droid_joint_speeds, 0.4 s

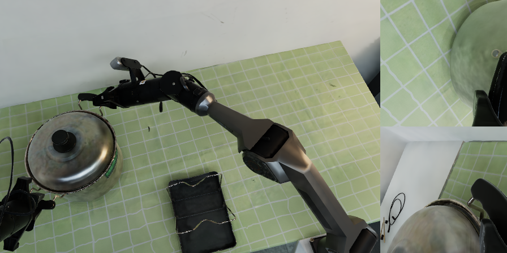R joints 36 144 -129 66 37 -20, 483 176 157, 29 87 -40, 40 -49 -78, 21. L joints 28 65 -40 -27 50 -22, 250 344 161, 47 -13 -87, 78 -42 47, 25. Camera 22 52 831, 44 -11 -89, -24 -97 0

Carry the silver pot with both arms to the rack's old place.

[0.00, 0.02, -0.06, -0.08, 0.03, 0.08, 1.00, 0.00, 0.00, 0.00, 0.00, 0.00, 0.01, 1.00]
